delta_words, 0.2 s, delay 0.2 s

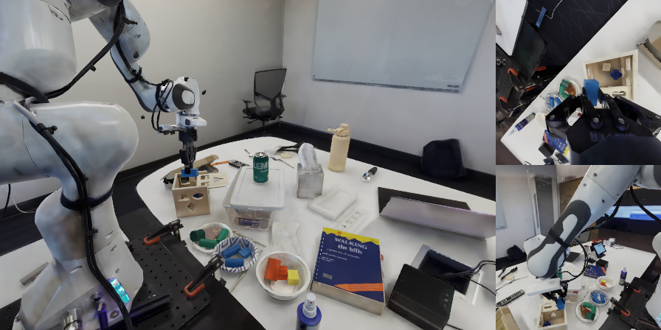R -244 439 840, -5 95 -31, 6 31 95, 30. Camera 646, -1 45 89, 100 2 0

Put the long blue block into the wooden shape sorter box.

R left 6 down 6 away 17 tipnear 2 cw 1 tipright 1 close 30
